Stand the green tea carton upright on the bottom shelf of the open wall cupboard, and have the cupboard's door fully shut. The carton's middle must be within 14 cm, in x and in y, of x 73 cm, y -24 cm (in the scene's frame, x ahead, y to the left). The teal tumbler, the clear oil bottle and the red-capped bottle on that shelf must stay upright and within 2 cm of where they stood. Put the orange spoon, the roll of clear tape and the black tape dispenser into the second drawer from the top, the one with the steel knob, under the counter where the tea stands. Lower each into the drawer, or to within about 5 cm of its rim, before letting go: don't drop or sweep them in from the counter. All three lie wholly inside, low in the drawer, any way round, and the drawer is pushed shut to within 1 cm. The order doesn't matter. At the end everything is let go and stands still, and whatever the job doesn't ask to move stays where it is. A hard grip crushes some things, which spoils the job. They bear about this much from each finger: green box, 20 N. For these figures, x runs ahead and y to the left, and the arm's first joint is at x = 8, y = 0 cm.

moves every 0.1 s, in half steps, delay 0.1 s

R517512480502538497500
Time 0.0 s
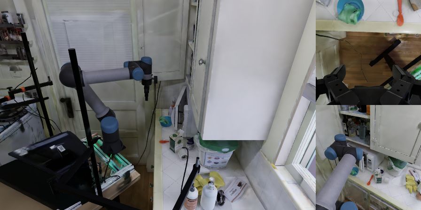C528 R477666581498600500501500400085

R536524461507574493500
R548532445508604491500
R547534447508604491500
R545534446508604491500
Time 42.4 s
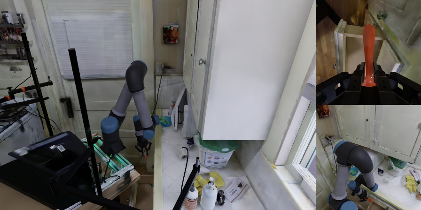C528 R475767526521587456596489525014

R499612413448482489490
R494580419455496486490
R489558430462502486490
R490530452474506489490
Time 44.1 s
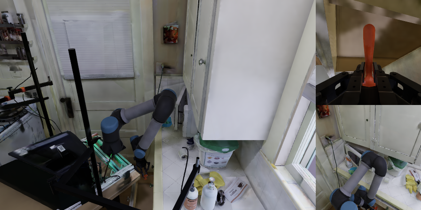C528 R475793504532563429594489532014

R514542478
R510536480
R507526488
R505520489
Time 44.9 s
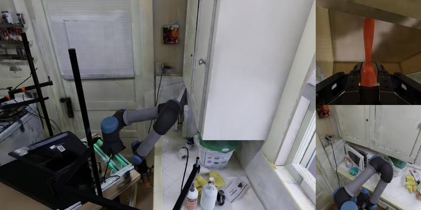C528 R478800500532563429594489532036

R500500500500500500508
hold
hold
hold
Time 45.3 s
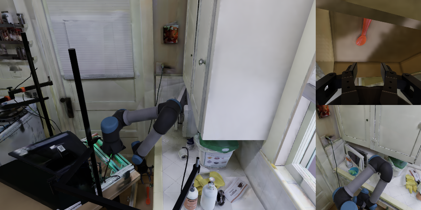C528 R478800500531563429594489532044

hold
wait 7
R498488508
R496474518502498501500
R493454538505492508500
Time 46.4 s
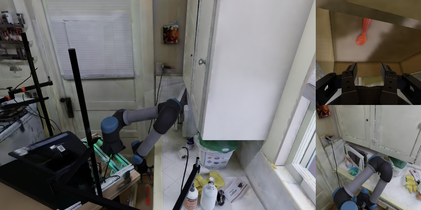C528 R477799501532563429594490532044

R490442550507486511500
R488426577513468532540
R485418597518454546540
R485414606523442561540
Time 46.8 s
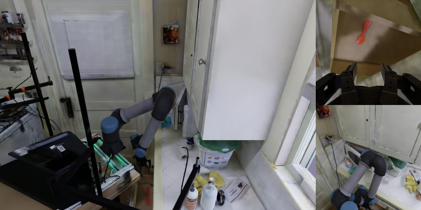C528 R475787513531574440588503548057

R483416600524440560528
R488404589527436556516
R494390586528434550500
R508374568525436539500
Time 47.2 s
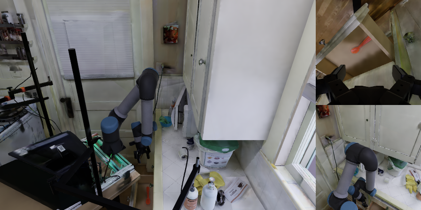C528 R472770530520591463558519579085

R516368554524440529500
R533362530521446515500
R545362518520448510500
R564368495517454499500
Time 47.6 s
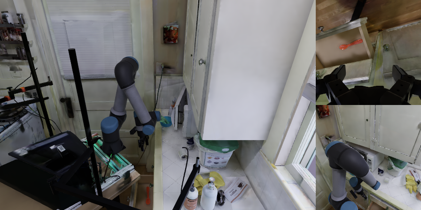C528 R477745538516597483524513596085

R575376480517458496500
R589392458515466491500
R595402448513470487500
R599416430510476483500
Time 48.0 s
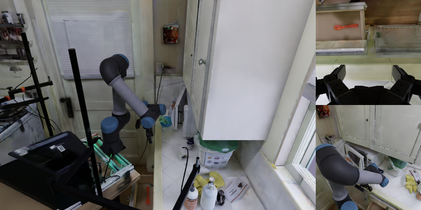C528 R491725532522598497501503600085

R600424421509480482500
R599436408506482483500
R597444402504484482500
R597458395502486482500
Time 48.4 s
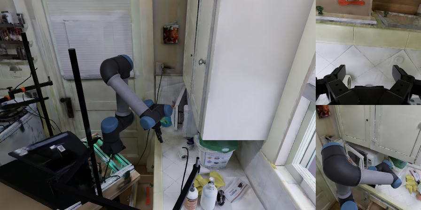C528 R511711515534594505488499599085

R600468395500490484500
R592488415500492488500
R583502438501494491500
R560514471500496496500
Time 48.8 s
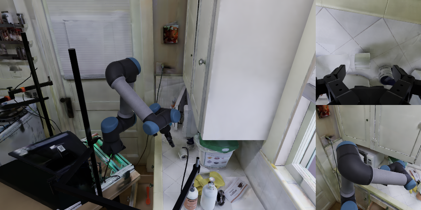C528 R525709502540591507483500599085

R546516486
R523510497
R511504497
hold
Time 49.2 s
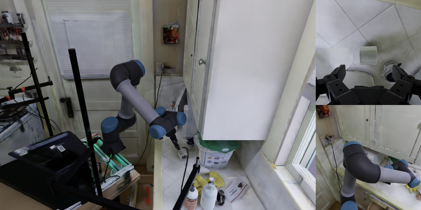C528 R531711500541591507482500598085

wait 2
R510516499
R518534502
R527556505
R531564507
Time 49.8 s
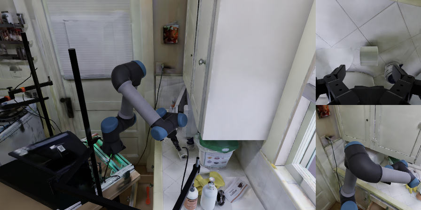C528 R534717500541591507482500598085

R532564505
R527558505
R521544504
R517534503
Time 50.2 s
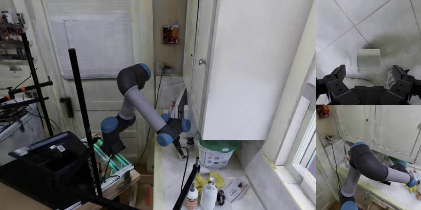C528 R539727501541591507482500598085

R511520502
R506514501
R502506501
hold
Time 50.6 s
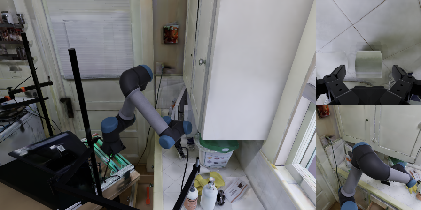C528 R540729501541591507482500598085

hold
hold
R500500500501498498460
R500500500501498498460
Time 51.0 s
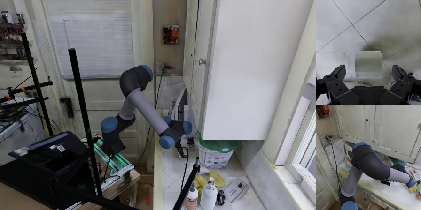C528 R540729501541591508482500598076

R500500500500500500460
R500500500500500500460
R500500500500500500460
R500502500500500500460
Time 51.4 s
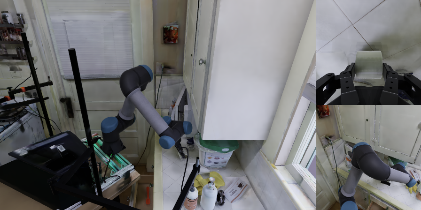C528 R540729501541591508482500598048

R498502499500500500460
R498500499500500500460
hold
hold
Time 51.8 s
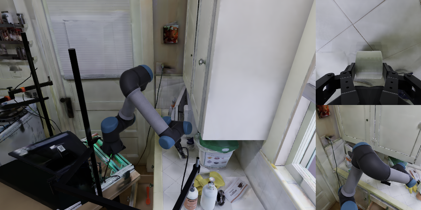C528 R540729501541591508482500598048

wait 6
R492482498
R486464496
R466436494
R452422494
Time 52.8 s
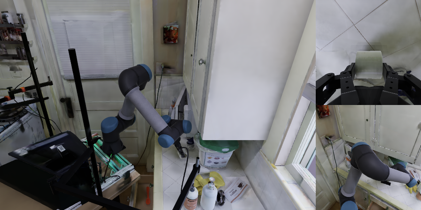C528 R537722501541591507482500598048

R420412505501502503490
R398412517501504506490
R379432545504510509490
R377452563504512512490
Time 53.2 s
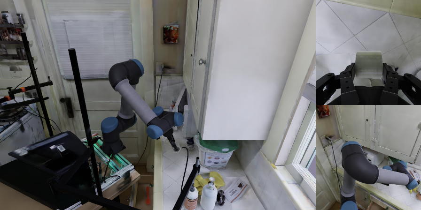C528 R521709503538592507485499599048

R380484586504518517490
R385500592501520517490
R389524596498526518490
R391538593497528520490
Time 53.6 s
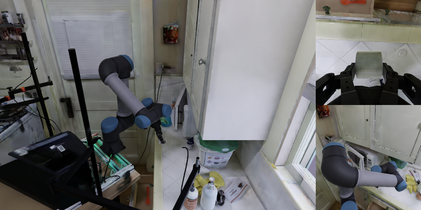C528 R500708519529596504497496600048

R395564579492530521490
R400582568487530520490
R417608548480530514490
R431624533478528510490
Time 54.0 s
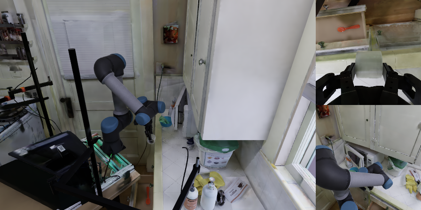C528 R481725532516598490519507598048

R454638510473524502490
R468642499472522499490
R485644482467520492490
R493644470466520486490
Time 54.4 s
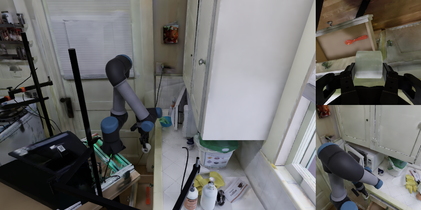C528 R476751531516594470533524591048

R499640452465522476490
R499636443464524471490
R494624426462530463490
R487616414458534458490
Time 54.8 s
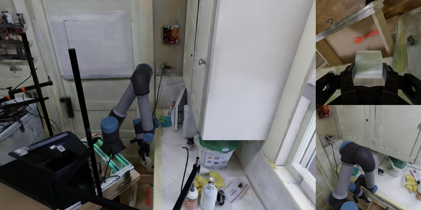C528 R476775520526580445553535577048

R477586418464532459490
R472564431470528465490
R475534452480520476490
R479522466485516482490
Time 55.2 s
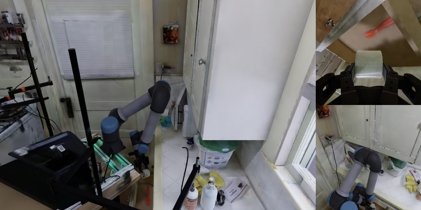C528 R472785509531563429571535561048

R489508484494508491490
R495504492
hold
hold
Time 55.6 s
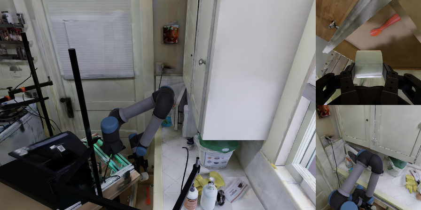C528 R471786507530560426575534557048

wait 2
R502508497
R504518490
R509532482
R512540477
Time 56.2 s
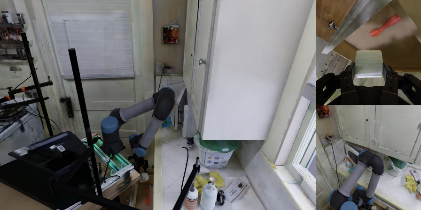C528 R472789505530560426575534557048

R512546472
R512548472
R512542477
R511536481
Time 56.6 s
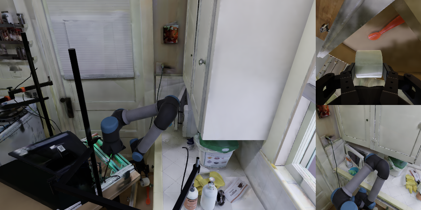C528 R474797500530560426575534557048

R508524486
R505520489
R503510495500500500524
R502506497500500500524
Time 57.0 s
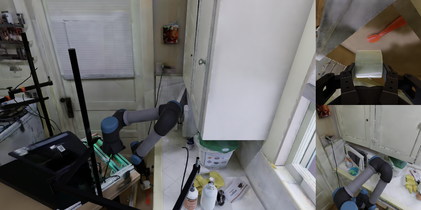C528 R475800498530560426575534557051

R503502499500500500524
R503502499500500500518
R502502501500500500506
hold
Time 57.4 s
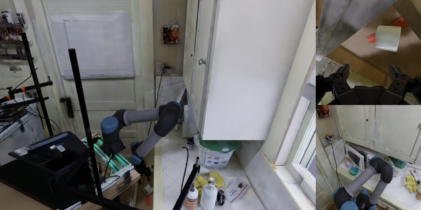C528 R475801498530560426575534557072

hold
hold
hold
hold
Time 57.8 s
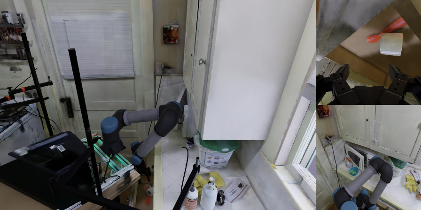C528 R475801498530560426575534557072

hold
hold
hold
hold
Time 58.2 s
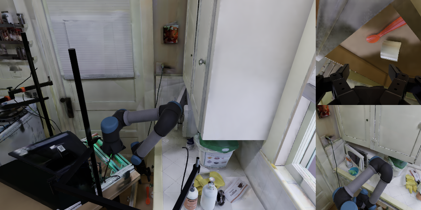C528 R475801498530560426575534557072

hold
hold
hold
hold
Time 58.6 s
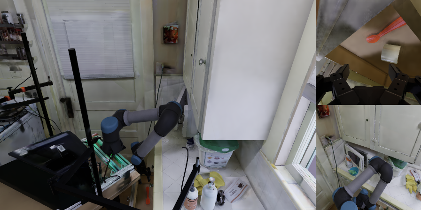C528 R475801498530560426575534557072

hold
hold
R494488510
R487478518503500502500
R481458538508500502500
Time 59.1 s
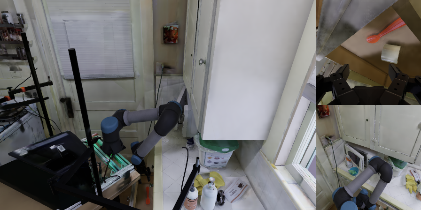C528 R474799500530560426574534558072

R480446549513502501500
R484424577529506499500
R486412592542512497500
R494400606558526493500
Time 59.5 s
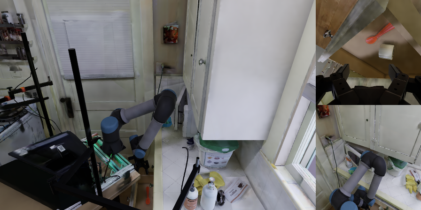C528 R470785514526574438577522559072

R496398606564540492500
R501390594563556489500
R502384585559564487500
R504380566552572485500
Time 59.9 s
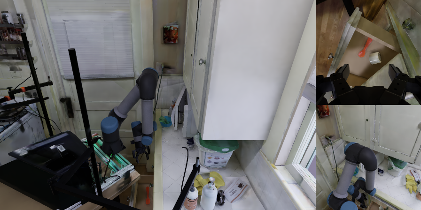C528 R470766531515592464594498533072

R506380555548576483500
R515390540542578481500
R522398537541578478500
R535416531541578476500
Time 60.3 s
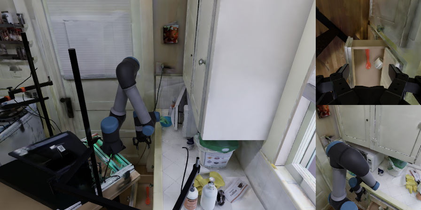C528 R472749538512597481598486489072

R543426529543576475500
R562442521546574472500
R576450518548572468500
R599462507551566463500
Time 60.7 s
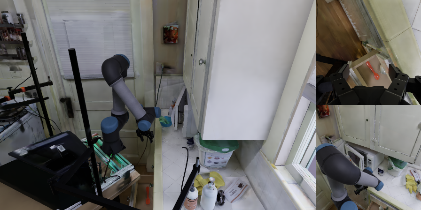C528 R481737543525597501579480441072

R610466500553562460500
R627466480554556454500
R632464468554554451500
R633462448549544448500
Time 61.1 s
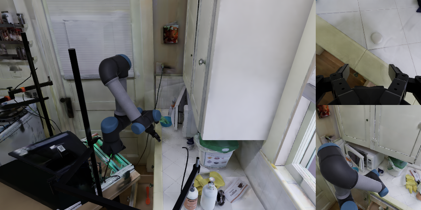C528 R506730540557580519543490410072

R627462437544538447500
R621468422538526446500
R618472415533520445500
R601490431519510458500
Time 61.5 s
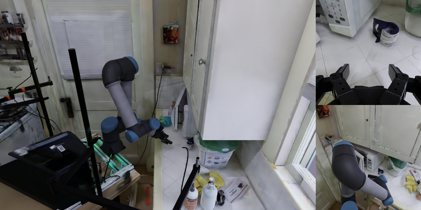C528 R528725526583551523526501403072

R587502450510506469500
R561514477502502485500
R546512490501500491500
R522506502
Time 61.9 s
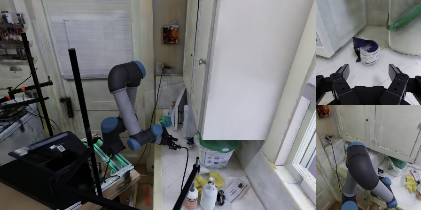C528 R539726522588542523525500403072

R509502501
hold
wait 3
R517508503
R534514506
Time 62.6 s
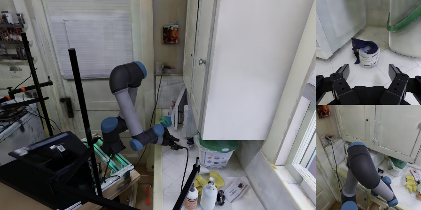C528 R541727522588541523525500403072

R555524513
R563528515500502500500
R565530516
R559526515
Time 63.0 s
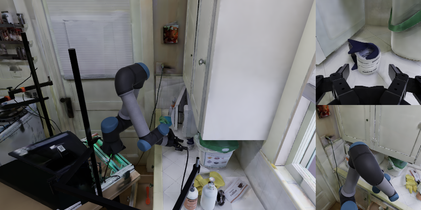C528 R552732525588541522524500403072

R545520511
R534514509
R518508504
R512506503
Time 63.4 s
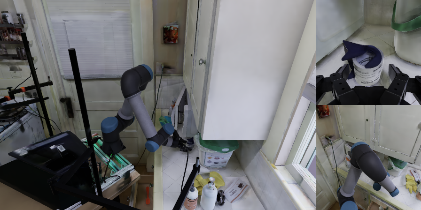C528 R557735526588542522524500403072

R506502501
R504502500
hold
hold
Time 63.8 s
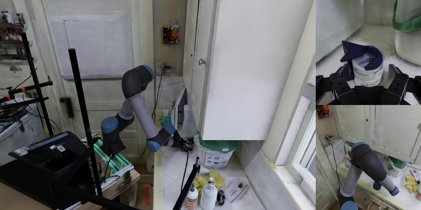C528 R558735526588542522524500403072

R503498499500502500460
R503498499500502500460
R501498498500502500460
R500498500498500499460
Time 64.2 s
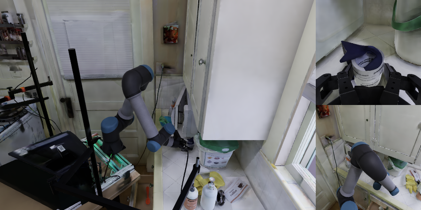C528 R558735526588542521523500403049

R500500500500500500460
R500500500500500500460
R500500500500500500460
hold
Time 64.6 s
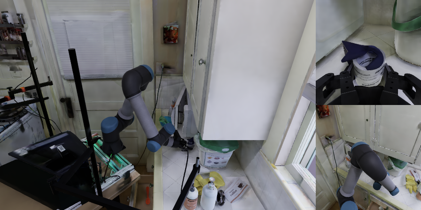C528 R558735526588542521523500403049

hold
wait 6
R484488495
R471478489
R441466485501500503490
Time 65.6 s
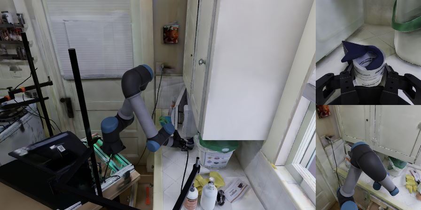C528 R555733525588542521523500403049

R423462484499498506490
R392458492500498512490
R377456502501498514490
R368460527505500522490
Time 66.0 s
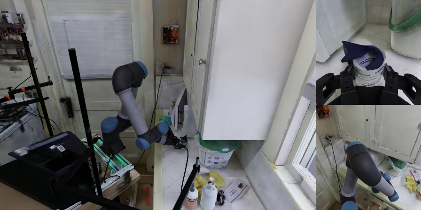C528 R538726524585547522524502403049

R372464544507500528490
R378478566505498541490
R378488573503498549490
R377502575495496558490
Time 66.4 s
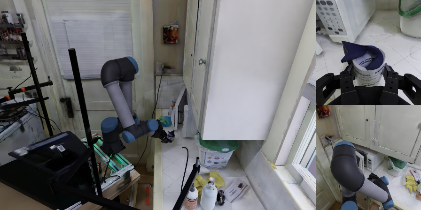C528 R516722535572565525524510403049

R371512569490496559490
R365526551477492561490
R363534536470490561490
R371556508458484557490
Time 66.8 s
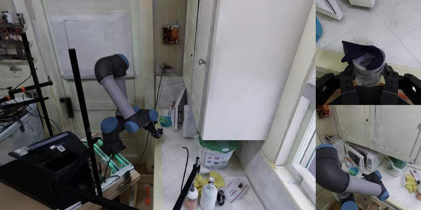C528 R488727545537591515525506403049

R381574491450482554490
R412602467445478539490
R436618459446478528490
R468630450450480512490
